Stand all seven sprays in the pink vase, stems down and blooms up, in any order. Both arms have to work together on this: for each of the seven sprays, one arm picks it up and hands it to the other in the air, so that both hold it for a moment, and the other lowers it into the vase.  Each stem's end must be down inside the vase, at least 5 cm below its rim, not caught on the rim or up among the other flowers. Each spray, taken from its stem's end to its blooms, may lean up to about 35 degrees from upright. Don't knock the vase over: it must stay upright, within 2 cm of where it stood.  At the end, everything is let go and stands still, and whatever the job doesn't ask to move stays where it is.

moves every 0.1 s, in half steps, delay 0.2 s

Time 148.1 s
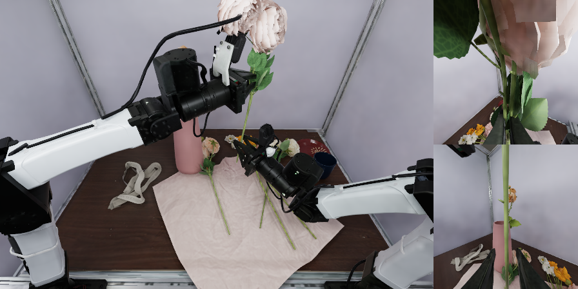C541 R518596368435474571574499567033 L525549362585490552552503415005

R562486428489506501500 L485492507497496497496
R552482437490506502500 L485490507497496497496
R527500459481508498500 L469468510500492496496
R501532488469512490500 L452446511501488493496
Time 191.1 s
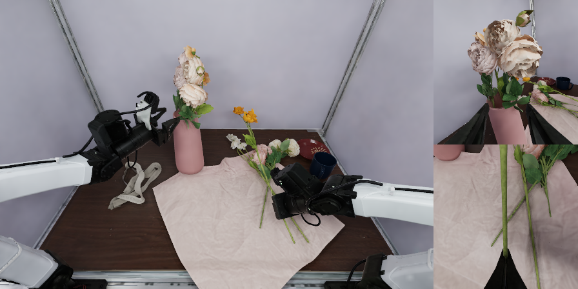C541 R551647342474583550594511531001 L466588384564493577577519439057

R470384516551500525500 L542432391480520496500
R465376520555500530500 L546420393478520495500
R463376526558500531500 L547406406479516492500
R464380527560498530500 L550406416477514493500
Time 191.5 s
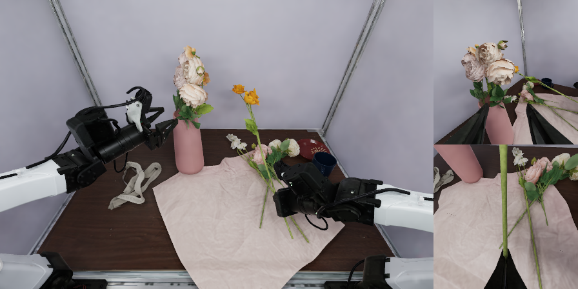C541 R548635342466571562593514535001 L470579368571495570570517430058

R461384531559496528500 L560412429475514494500
R460386533559494528500 L568416438474514496500
R460390533556494527500 L568428456476510496500
R461396531554494526500 L564442467477508497500
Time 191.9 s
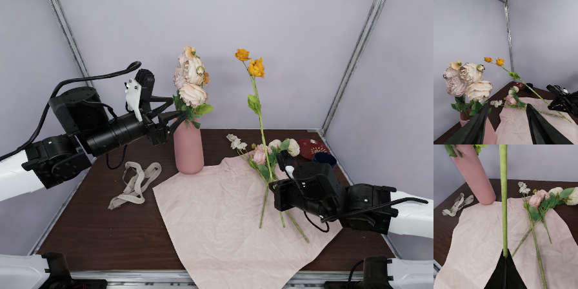C541 R543623346456551574590516541001 L481563354579497561561510421058

R464402527551494525500 L554448473479506498500
R460402529554492526500 L545446477481506498500
R456402533556490527500 L540442477484506494500
R454398539559488528500 L520456482489502494500
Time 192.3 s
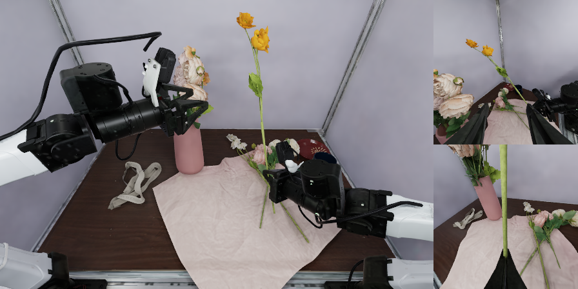C541 R538615350450533580586516548001 L492556348583501555555505417058

R450392540560486530500 L506472489491500495500
R450386536562484531500 L493482494491498495500
R452390529560482530500 L489480496495496494500
R462398517554484526500 L489474496497496493500
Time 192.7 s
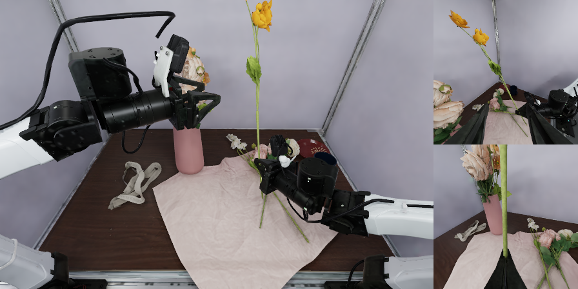C541 R530608358444511582583511555001 L498552345585505552552501415058

R470404511548486524500 L489470496499498492500
R476406506544486524500 L491470495499498492500
R478410505539488524500 L491470495499498492500
R479414503536490521500 L491470495499498492500
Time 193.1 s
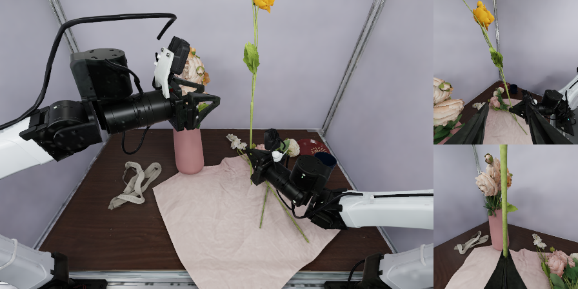C541 R524602363439493579579506561001 L498552345585506553553500415058

R480414500533490520500 L491470495499498492500
R486416498531492519500 L491470495499498492500
R488418499528494518500 L491472495499498492500
R489424501527494516500 L494482496498500495500
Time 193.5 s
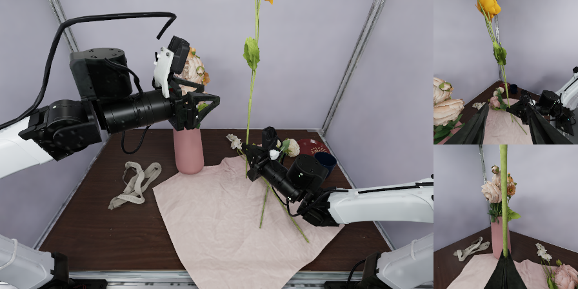C541 R521599366436483575576503565001 L498552345585506553553500415058

R487428501527494516500 L497492497
R489436501524494513500
R494440496519496513500 L499498498
R497442493517496512500
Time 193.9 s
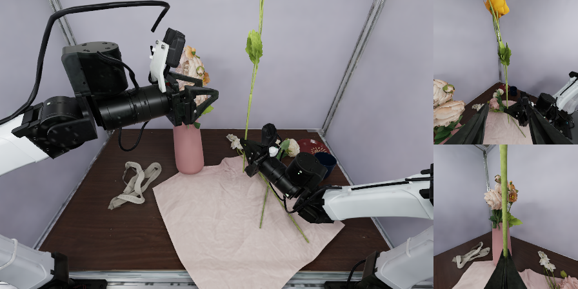C541 R520596367436477573575501566001 L497549345585504553553498415058

R497442493517498512500
R497444493516498510500
R497446493514498511500
R498448495514498511500
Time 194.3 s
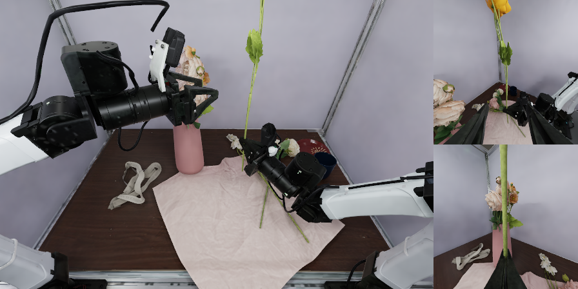C541 R519595367435476572574500567001 L497549345585504553553498415058

R498448495514498511500
R498450495514498511500
R497450493514498511500
R497450493513498509500
R498452495513498509500
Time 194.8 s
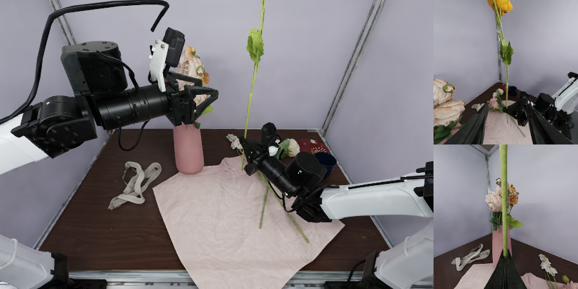C541 R519595367435475572574500567001 L497549345585504553553497415058

R498452496513498509500
R498452495513498509500
R498452495513498509500
R498452495513498509500
R498452495513498509500
R498452495513498509500
R498452495513498509500
R498456495510498508500
R499470494508498507500
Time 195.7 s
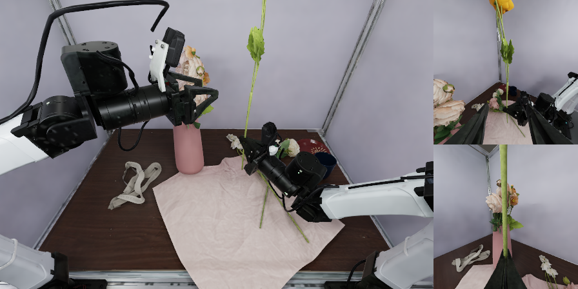C541 R519593367435473571574500567001 L497549345585504553553497415058

R500486496
R501496497
hold
hold
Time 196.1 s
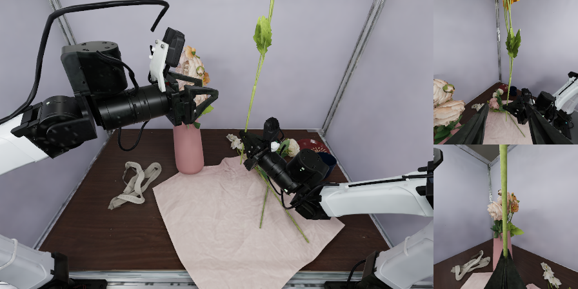C541 R519589367436468570574500568001 L497549345585504553553497415058

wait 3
L513496505
L529494511503500501500
L555492523503500503500
L578500532505500506500
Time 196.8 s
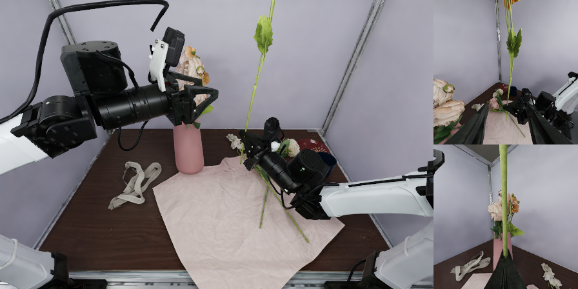C541 R519588367436468570574500568001 L497548345585503553553497415058

L570508528504500509500
L572510529505498511500
L568506528507498510500
L552496522507498506500
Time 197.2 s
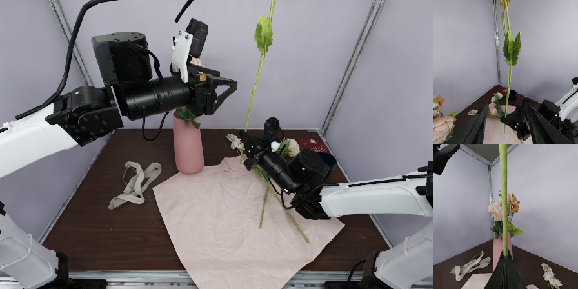C541 R519588367436468570574500568001 L506546349585503553553498415058

L551506525505498506500
L547516527504498509500
L544508524503498507500
L541512523503498507500
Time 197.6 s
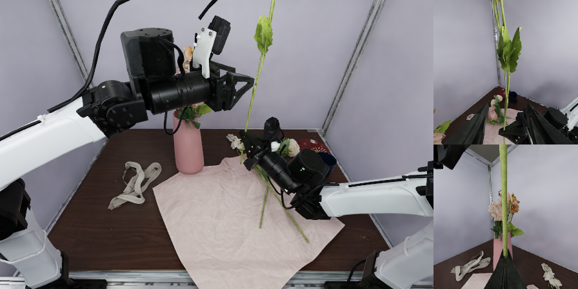C541 R519588367436468570574500568001 L516546353585503553553500415058

L535518519501498508500
L530516517503498507500
L527516516503498507500
L524516513503500507500
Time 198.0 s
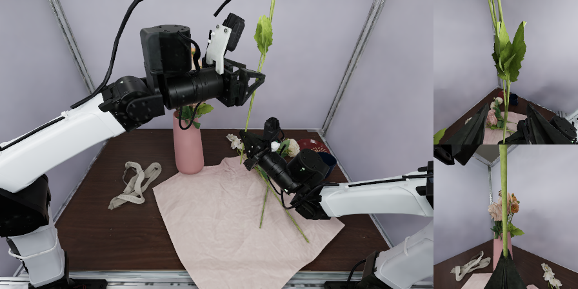C541 R519588367436468570574500568001 L521545357585503553553501415058

L522516514502500505500
L522514514502500505500
L522514514502500505500
L519514513502498505500
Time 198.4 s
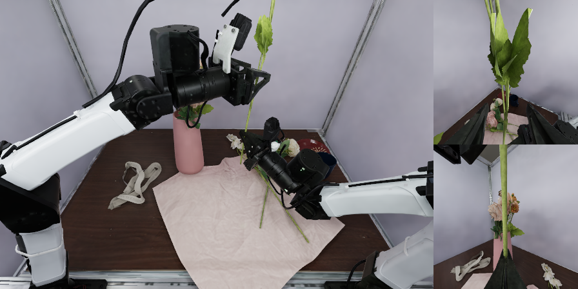C541 R519588367436468570574500568001 L524546358585503553553501415058

L514516511501498506500
L509518509501498508500
L507514506501500506460
L505514506502500505460
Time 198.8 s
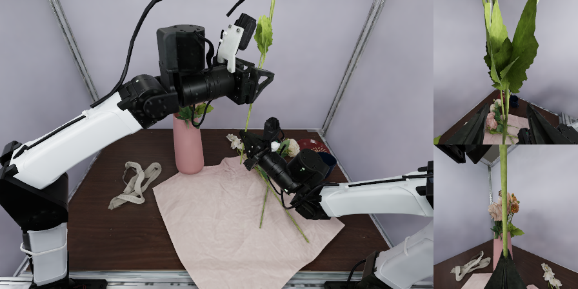C541 R519588367436468570574500568001 L526546359585503553553501415058

L507514506502500505460
L507514506502500505481
L508514503502500505487
L510516502502502505500
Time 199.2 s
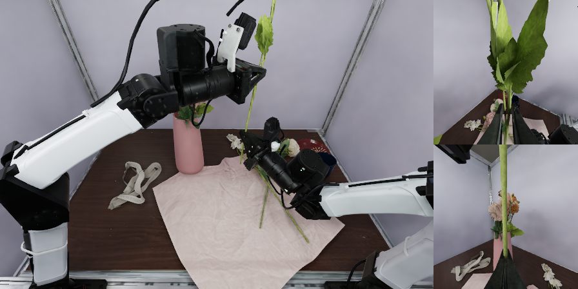C541 R519588367436467570574500568001 L526545360584503554554501416013

L508516503503502507500
L510516502503502507500
L508516503503500507500
L508516503503500507498
L508516503503500507498
L508516503503500507498
L508516503503500507498
L508516503503500507498
L508514503503500507498
L508514503503500507498
L505514502503502507498
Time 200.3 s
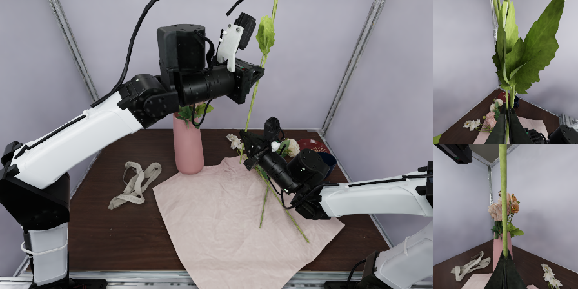C541 R519588367436467570574500568001 L526545360584503554554500416003

L503512501502500505498
L503512501502500505498
L502512504
L502512504
L502512504
L502512504
L502512504
L502512504
L501510502
L501512502
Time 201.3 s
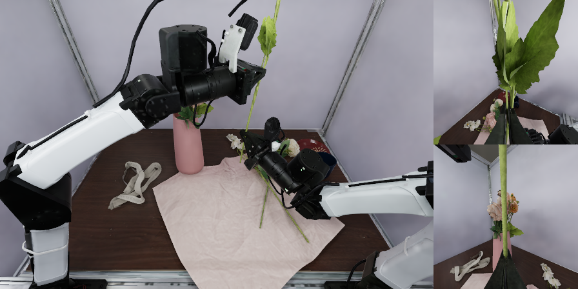C541 R519588367436468570574500567001 L527546360584503554554502416003

L501510502
L501510502
R499496498 L501506502
R499496498 L501506502
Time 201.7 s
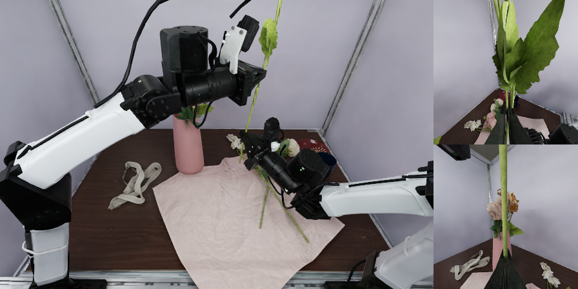C541 R519589367436468570574500567001 L527546359585504553553503415003

R499496498 L499506503
R499496498 L499506503
R499496498 L499506503
R499496498 L501506502
R499496498503500501534 L501506502
R499496498503500501534 L501506502
R499496498501500502526 L499504503
R500496500 L498498501494500496498
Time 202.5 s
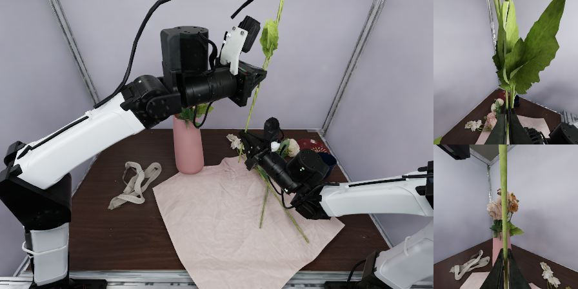C541 R519589367436469570574500567007 L527547359585504553553504415003

R500496500 L498492501494500492498
R500496500 L497488499493500490498
R500496500 L496486502493500490498
R500496500 L496484500493500490498
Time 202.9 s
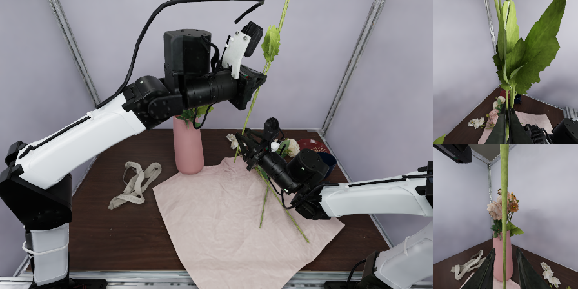C541 R519589367436469570574500567033 L527549359584508553552508415003

R510498489499500498500 L496484500495500489498
R519500478497502497500 L496482502494498487498
R539510460488504492500 L487476500494498487498
R555520447482504489500 L477470497493498485498
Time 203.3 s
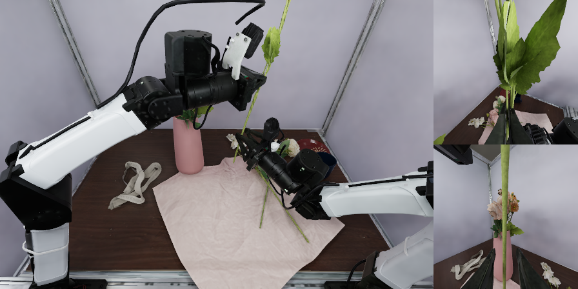C541 R519589367436469570574500568033 L528550360584508553552509415003

R553526456481506487500 L474468496495500485498
R546546477471508480500 L448452493496500482498
R539572498462510474500 L417422487498498477498
R525586506461508472500 L409398484501498473498
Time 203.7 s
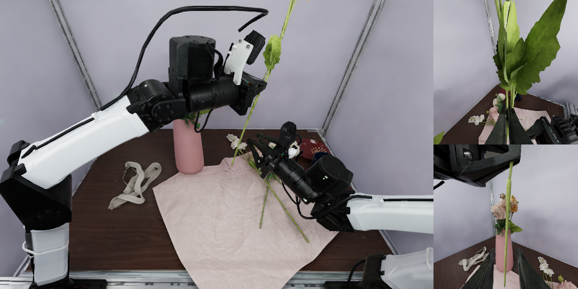C541 R527586357435471570574501568033 L528555360584512553552509415003

R526590508461508472500 L396376479505498467498
R525588511461508472500 L394380474504500470498
R530588513459510473500 L394402476501502473498
R525568513468510477500 L422424483500502476498
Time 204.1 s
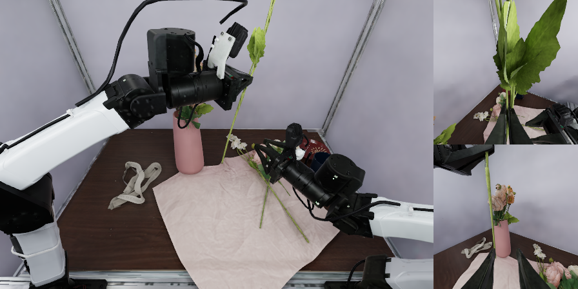C541 R531592355435486575575503566033 L518549360583510555554509416003

R529560511469510481500 L424432482499502478498
R530554513469510481500 L422434478497504479498
R536550512467510480500 L411432479498504481498
R529532511475510485500 L423436480498504481498
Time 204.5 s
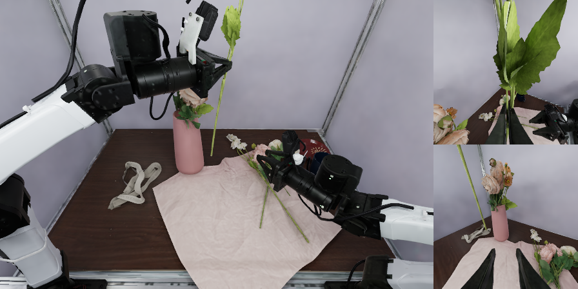C541 R534601355436504576577504564033 L507541358583505555555508417003

R527528507476508487500 L416430475497504479498
R527532505474508486500 L416432470497504479498
R534538507470508483500 L409438473496504482498
R527522505477508488500 L428450478494504483498
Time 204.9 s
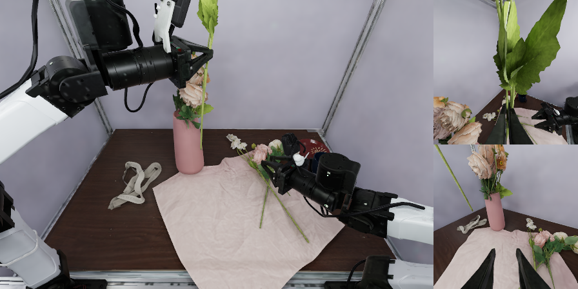C541 R539608355439518578579505561033 L497535358583501556555508417003

R526524504475506487500 L427446474494504483498
R527530501472506486500 L423446471494506483498
R532534503469506485500 L411446474494506483498
R534538502468508484500 L399434471495504480498
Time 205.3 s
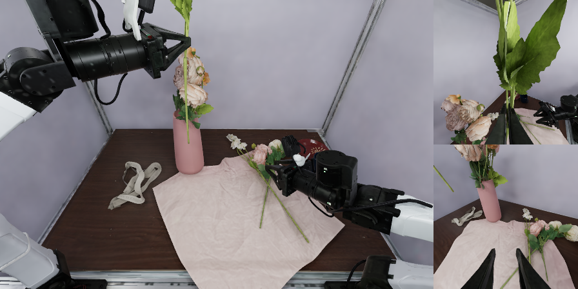C541 R543612355444529577582506557033 L487530357583498556556509418003

R535544499466506483500 L397424461498506477498
R532544498465506481500 L399418456498508477498
R533546500464506479500 L402420468500510476498
R532550498464508479500 L403426480499510474498
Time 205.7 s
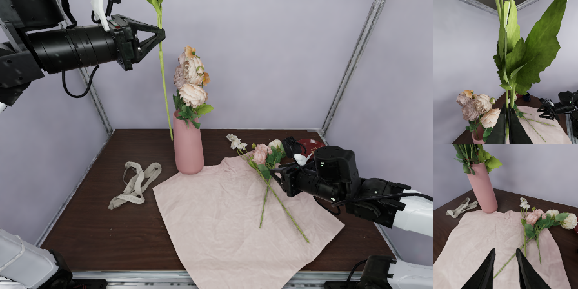C541 R548617354449545573584507554033 L473526358581497558558508419003

R533550496464506479500 L412436490499510474498
R535552495465508481500 L429446508501512473498
R533550496465508481500 L444446521506514471498
R531548497465508481500 L454446534510514469498
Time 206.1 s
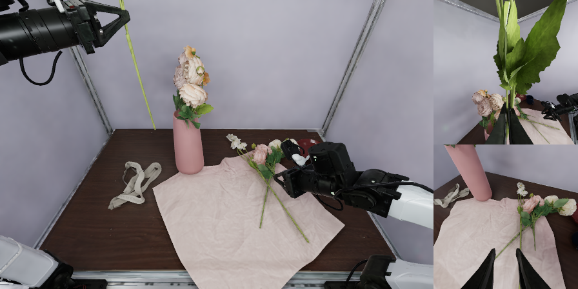C541 R552624354456560567586506551033 L458519361579492561561505421003

R529550496465508481500 L469460553508514470498
R529550496465508481500 L482470566506512471498
R528554494465508481500 L487474572507510473498
R528556494465508481500 L497478570506508475498
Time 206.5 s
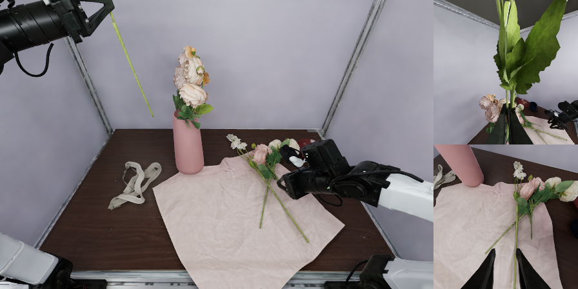C541 R557631353464573558588505547033 L450516370578483560561503421003

R526554495466508483500 L502478563506506480498
R524550496468508484500 L509480553505506482498
R518536496475508487500 L506474532504504485498
R516530497478506490500 L507466515505504487498
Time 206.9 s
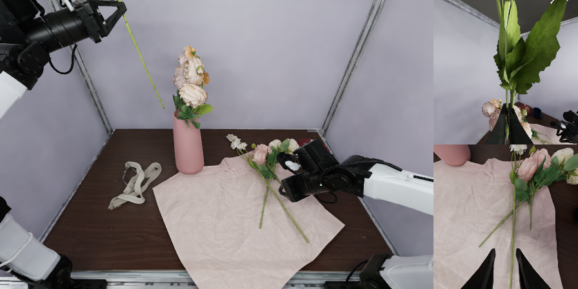C541 R560639352473584547590504544033 L451519385578478559560500420003

R514526498481506491500 L509460500505504487498
R514524498482508490500 L508456494507504486498
R514522498482506490500 L510462498505502487498
R513516499485506491500 L511470499501502488498
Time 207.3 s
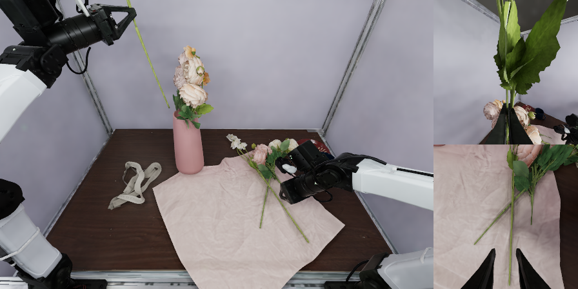C541 R562644351479590539590503542033 L453522392578478558560499420003

R513512500486506493500 L509470500501502488498
R513512500489506494500 L507470497501500488498
R513512499489506494500 L505470496501500488498
R513514499487506495500 L507470497502500490498
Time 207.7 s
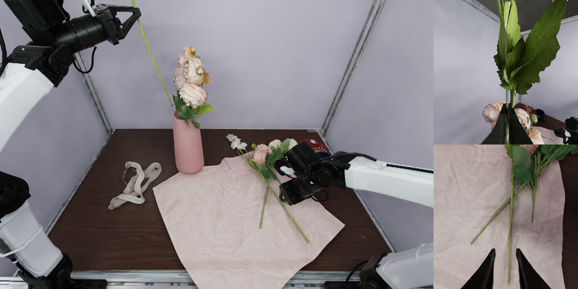C541 R562647351482592534591502542033 L455522395578478558559499419003

R510510498489506494500 L504468494502500490498
R511506499489506496500 L502468490502500490498
R509500500492506497500 L500468485500500491498
R509498500495506498500 L499468483500502491498
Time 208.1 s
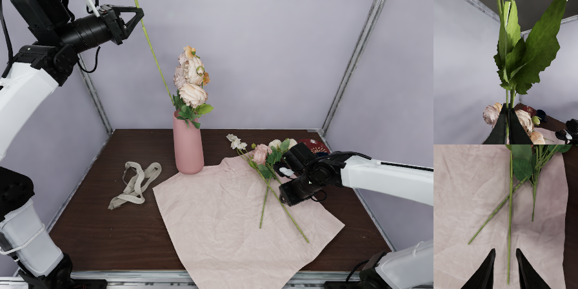C541 R563649351484593532591502541033 L456523397578478558560500420003

R509498500495504498500 L499468483499502489498
R509500500495504498500 L498472486499502489498
R508500499495504498500 L499474487499502489498
R508500499495504498500 L499474487499502489498
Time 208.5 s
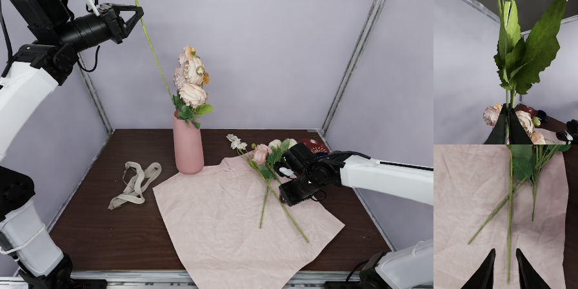C541 R563649351484594532591502541033 L456522396578477558560500420003

R509500500495504498500 L499474487499502489498
R509500500495504498500 L499474487499502489498
R509500500495504498500 L499474487499502489498
R508500499495504498500 L499476487499502489498
R509500500495504498500 L499476487500502491498
R506498499495504498500 L499480487501500493498
R506498499495504498500 L498484490
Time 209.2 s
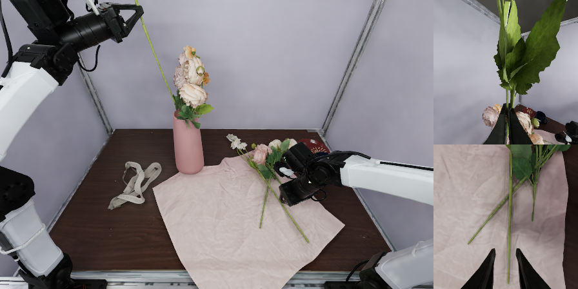C541 R563649351484594531591502540033 L456521396578476558559499420003

R504498500495504498500 L498484490
R506500499495504498500 L498486490
R506502499495504498500 L498486490
R506502499495504498500 L498488490
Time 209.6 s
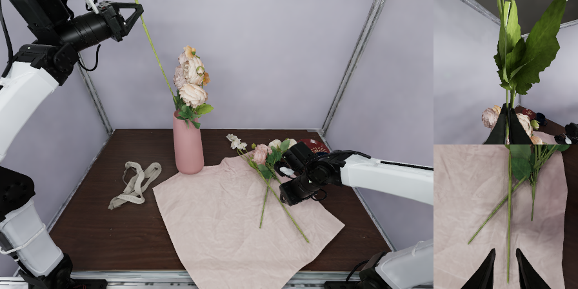C541 R563649351484594531592502540033 L456520396577475558560498420003

R506500499495504498500 L498486490
R505500498 L498486490
R506500499 L498488490
R504500500 L498488490
R504500500 L498488490
R504500500 L498488490
R504500500 L498488490
R505512502 L500500487502502499498
R506524504496506500500 L504514485
R506544508497506499500 L513542485501502502498
R506560513498508501500 L521564484499502503498
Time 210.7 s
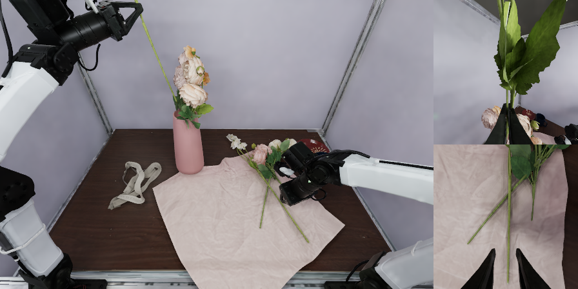C541 R563649351485594530592502540033 L456520396577475558560497420003

R505568511498506501500 L526572495498502505498
R504566509 L527568507501500506498
R501546511 L521550512503498507498
R498538510 L522558519501498508498
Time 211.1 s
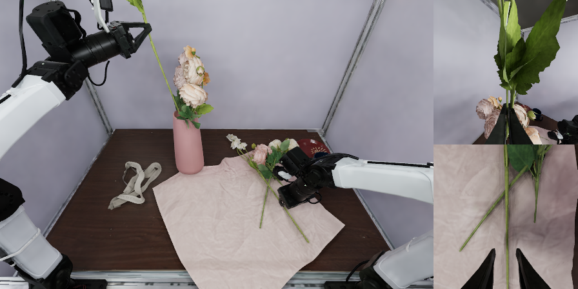C541 R564657352487595529593502537033 L460532395579479558558494419003

R500538509 L523568522501498511498
R502538504 L524570524498498510498
R504536500 L527580530495498513498
R504530500 L529586535491498515498
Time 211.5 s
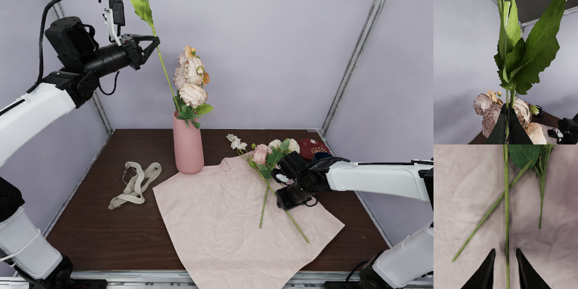C541 R563661353486594530593502537033 L463540397580482558558494419003

R504524500 L527582536491498515498
R505522498 L528596538488498517498
R506518495 L530604537487498519498
R508516494 L525598530486498517498
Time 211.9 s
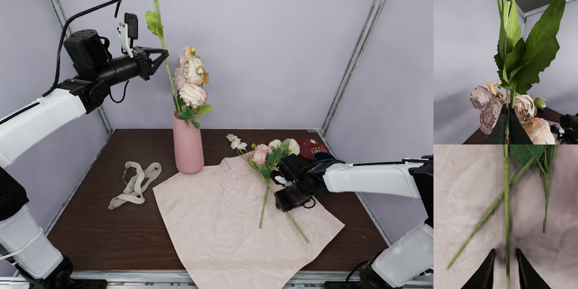C541 R563664354486594530593502537033 L467549401580487559558494419002

R508516494 L524606529486500517498
R507516492 L523614527484500518498
R507516492 L520606524486500517498
R507516492 L525612522486502517498
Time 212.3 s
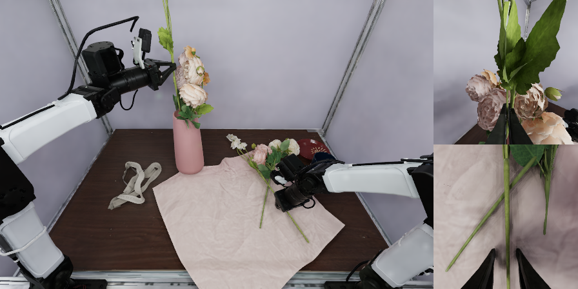C541 R563664354485594531593502537033 L470559404580495560560494420002

R509516491 L526614519486502517498
R509516491 L520600515487502515498
R507514492 L518598516489502514498
R506512495 L518590516491502513498
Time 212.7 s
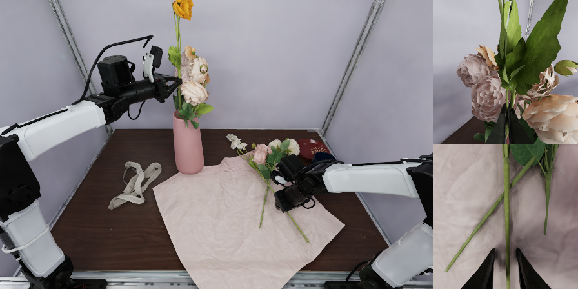C541 R563665354485594531593502537033 L473573407580504560560492420002

R505510496 L517580512492502512498
R505510496 L518576511492502512498
R506510493 L515568509494502511498
R506510493 L512560508496502511498
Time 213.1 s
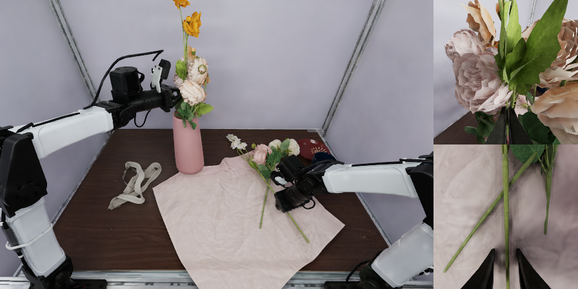C541 R563665354486594530593502537033 L475583409580510559560491421002

R506510493 L510556507496502511498
R506510493 L509550505497502508498
R506510495 L509552505495502509498
R505508496 L509556505493502510498
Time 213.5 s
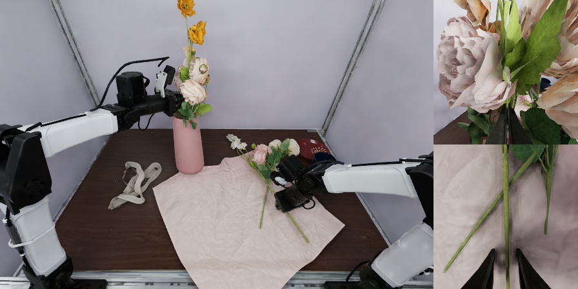C541 R563665354486594530593502537033 L477588410580513559560492421002

R502504499 L507558506491500509498
L505560506491500509498
L503556507491500509498
L502548504493500508498
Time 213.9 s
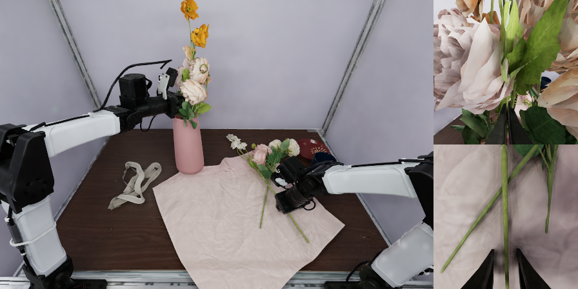C541 R564666353486594530593502537033 L478590410580514559560493420002

L502544504494500507498
L501540502494500505498
L501538502494502505498
L502536499494502505498
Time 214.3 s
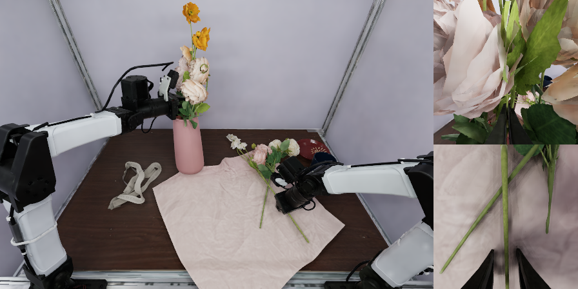C541 R564666353486594530593502537033 L478592411579515559561493421002

L502532499495504504498
L502530499495502504498
L502530499495502504498
L502530499495502504498
L502530499495504504498
L504532498495504504498
L502530499495502504498
L502528499495502504498
